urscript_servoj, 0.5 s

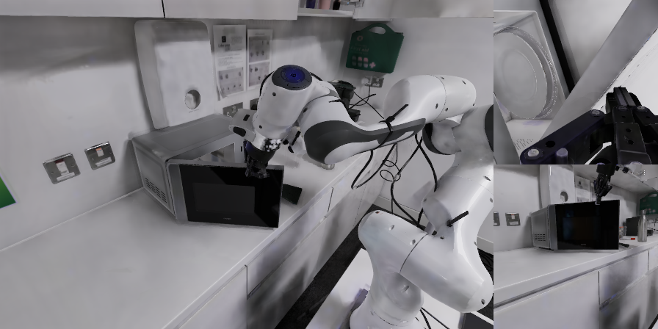R joints 78 -57 -39 -141 -60 99 -13, 429 88 248, 47 -16 -87, -82 30 -50, 0. Camera 17 523 626, 60 -62 -51, -72 -70 0
servoj([1.3665, -1.0033, -0.6746, -2.4621, -1.0512, 1.7220, -0.2273])
rq_move(255)

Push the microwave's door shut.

servoj([1.2909, -1.0976, -0.7636, -2.4598, -1.1695, 1.7426, -0.3639])
rq_move(254)
